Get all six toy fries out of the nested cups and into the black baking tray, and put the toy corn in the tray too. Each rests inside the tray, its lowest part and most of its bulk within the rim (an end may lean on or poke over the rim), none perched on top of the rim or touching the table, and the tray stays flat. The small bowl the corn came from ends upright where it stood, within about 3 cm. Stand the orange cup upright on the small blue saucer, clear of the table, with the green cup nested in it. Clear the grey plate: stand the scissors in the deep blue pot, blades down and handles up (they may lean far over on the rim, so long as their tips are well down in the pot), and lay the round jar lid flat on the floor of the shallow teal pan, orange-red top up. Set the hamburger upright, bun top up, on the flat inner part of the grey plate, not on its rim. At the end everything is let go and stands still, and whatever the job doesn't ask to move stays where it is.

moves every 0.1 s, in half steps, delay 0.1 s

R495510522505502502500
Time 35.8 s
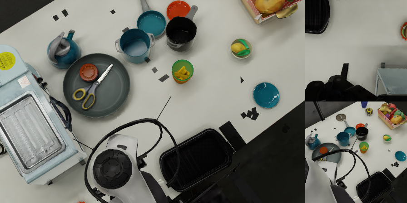C577 R482737252495600497419494441088e552653157

R488518544513504505500
R478538588524510509500
R472554622532514511500
R470566647540518514500
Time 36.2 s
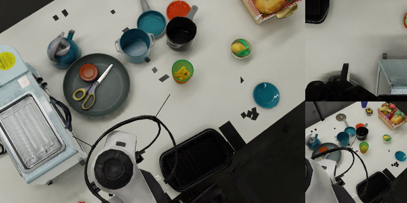C577 R478740259491599505418495442088e551652159

R467574659541518516500
R467572658541518516500
R467570653538516515500
R471558634533514513500
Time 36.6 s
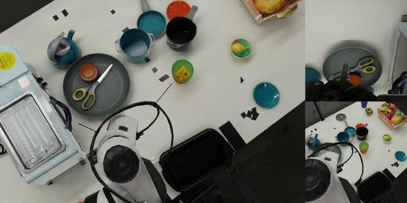C577 R473750282482595527414498449088e543650169

R472550618528512513500
R477536591522510509500
R479524572519508507500
R484508550511506504500
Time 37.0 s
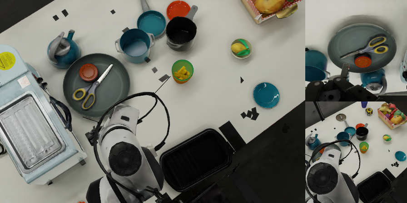C577 R470758297478589541411499454088e535650182

R489498532508504503500
R492490521
R495488518
R498490514
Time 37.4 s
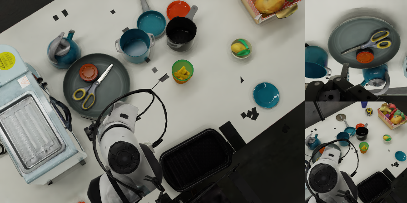C577 R468760301477587543411499455088e533650185

R498490514
R499494512
R497496508
R497500504
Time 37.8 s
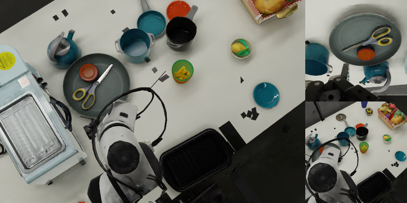C577 R468758302478587545410500456088e533650186

hold
hold
hold
hold
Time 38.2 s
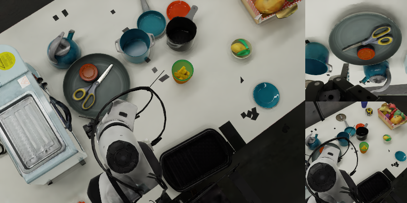C577 R468758302478587545410500456088e532650187

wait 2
R494512516497494499500
R489524532496490495500
R475548565492478493500
R466570591489468490500
R455588615486460489500
R446600628485456487500
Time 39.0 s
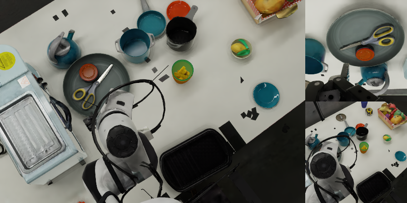C577 R466764310476588541415502447088e528653196

R440604635486454489500
R437606638487454491500
R438598631486456493500
R439590624487456495500
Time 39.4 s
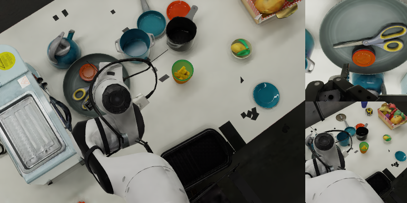C577 R460778328476592531428504431088e519663216

R443574609488462499500
R447560594492466502500
R454544571493472503500
R461532552493476503500
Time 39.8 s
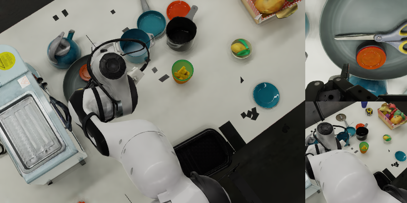C577 R455790343474594522440502420088e515677233

R468516531495482503500
R475504517496488502500
R479498503496490502500
R483494497496492502500
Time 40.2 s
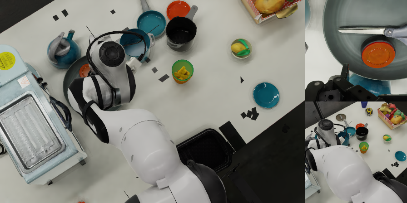C577 R452794349472594520445501417088e514684238

R486494493496492502500
R487496491496492502500
R488496493496494502500
R491498495
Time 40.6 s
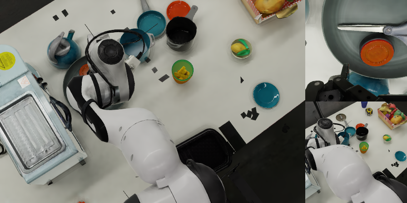C577 R451793349472594518447500415088e514685239

R495500498
hold
hold
hold
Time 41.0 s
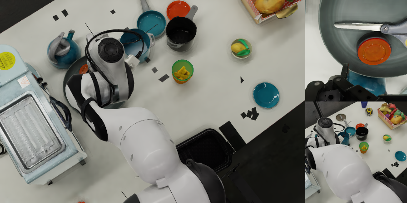C577 R450793348471594517448499415088e514685239

hold
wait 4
R497516504
R490534507503502501500
R477562513504502503500
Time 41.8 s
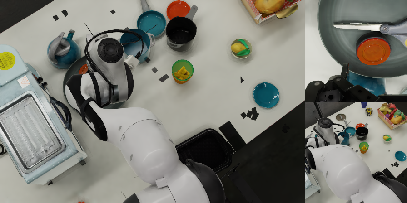C577 R450794348471594517448499415088e514686239

R468586522504502505500
R466592525507500506500
R465588528507500506500
R469574528507500506500
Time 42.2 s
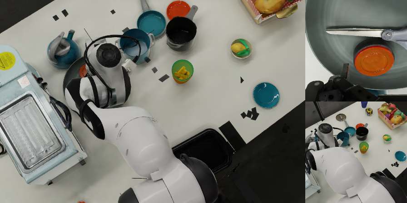C577 R447805349470594517448499415088e511692242

R469560528504500505500
R473542526504500505500
R476532525504500505500
R483518519504500505500
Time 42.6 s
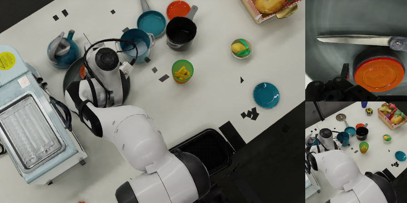C577 R444815351470594517448499415088e509700246

R487508515
R490502511
R491498509
R493498508
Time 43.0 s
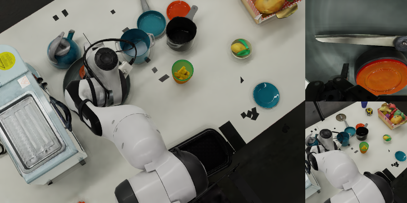C577 R443817352469593518448499415088e508703247

R494498505
R497500504
hold
hold
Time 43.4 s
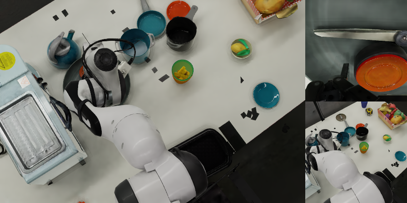C577 R441816353468593519448500415088e508703247

R504500500
hold
hold
hold
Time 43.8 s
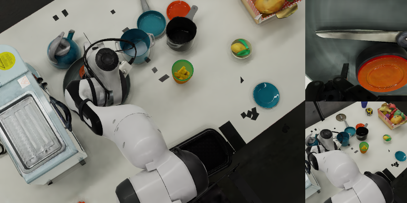C577 R442816353468593519448499415088e509704247

hold
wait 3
R502500499501500497460
R502500499501500497460
R502500499501500497460
